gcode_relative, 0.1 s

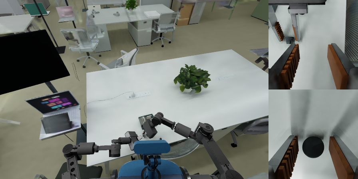R 395 -25 17, -15 37 -91, -93 -37 1, 29. L 324 11 94, 26 -63 -73, -92 -38 0, 27. Camera -41 78 1137, 67 -2 -75, -3 -100 0

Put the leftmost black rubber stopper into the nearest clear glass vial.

T1 G91 G1 X0.0 Y0.0 Z0.0 A0.0 B0.0 C0.0 S15.0
T2 G91 G1 X0.0 Y0.0 Z0.0 A0.0 B0.0 C0.0 S26.9
